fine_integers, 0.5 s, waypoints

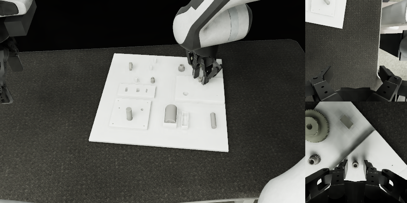R 574 -186 44, 0 0 -100, -82 -57 -1, 31. L 323 255 296, -4 -1 -100, -100 -1 4, 85. Camera -124 14 706, 67 -4 -74, -8 -100 -1
57374,-18557,4412,-27765,14577,-23,3108,32258,25547,29563,22045,-21847,-275,8494

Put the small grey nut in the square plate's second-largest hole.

57381,-18567,4414,-27769,14582,-32,8,32256,25547,29561,22045,-21846,-275,8496
